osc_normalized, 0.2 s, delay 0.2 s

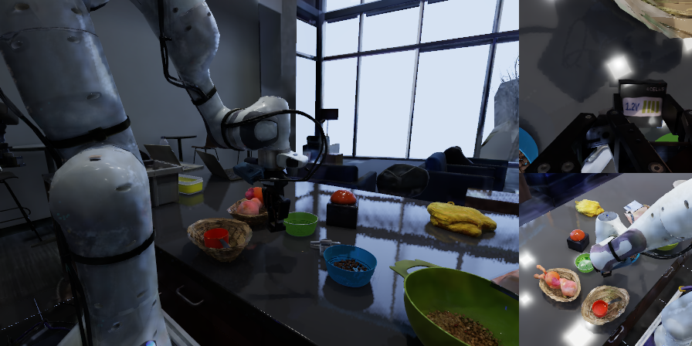R 402 -15 79, 0 0 -100, 48 88 0, 43. Camera -133 -422 370, 74 64 -21, 65 -76 -2

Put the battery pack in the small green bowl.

[0.000, 0.004, -0.001, 0.000, 0.000, 0.000, 0.96]
